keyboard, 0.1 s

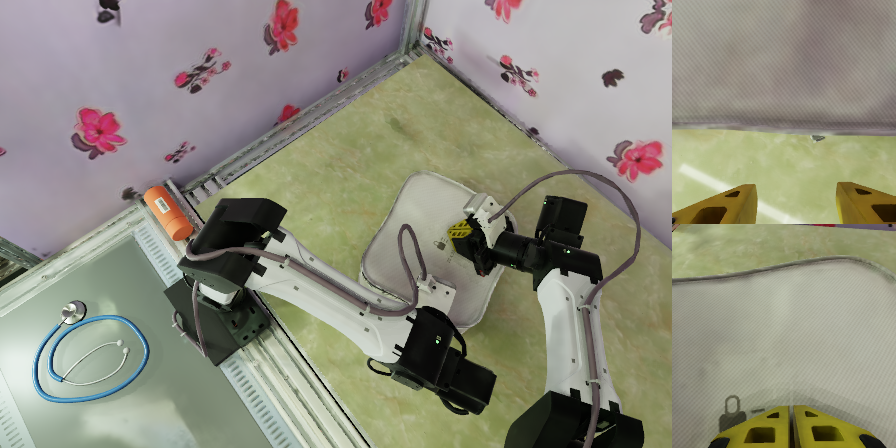R 214 727 310, -67 54 51, 61 2 79, 0. L 130 725 142, 21 88 42, 91 -2 -42, 36. Camera 837, 0 91 41, 100 0 0

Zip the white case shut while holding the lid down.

R> f12 s3 k1 L> x1
